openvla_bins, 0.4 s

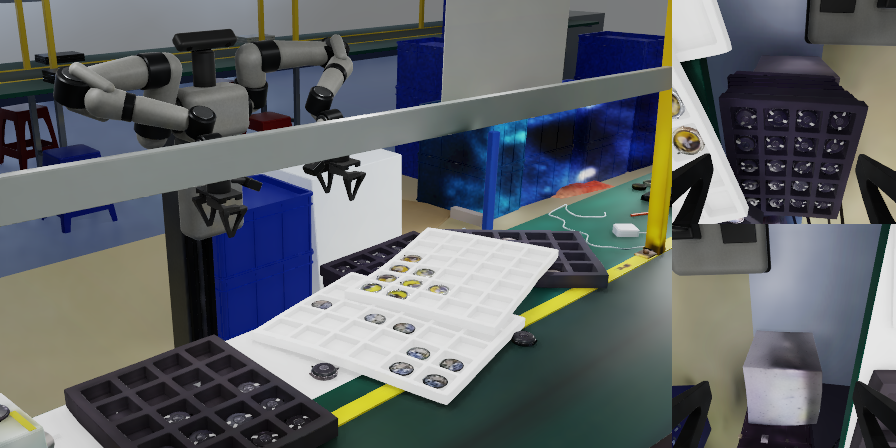R -270 7 1796, -2 93 36, 66 28 -70, 89. L 9 -83 2028, 2 93 36, -69 -24 68, 89. Base. Camera 833, 0 -94 -34

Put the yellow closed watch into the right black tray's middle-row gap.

128 128 128 128 128 128 253 128 128 128 128 128 128 253 144 126 128
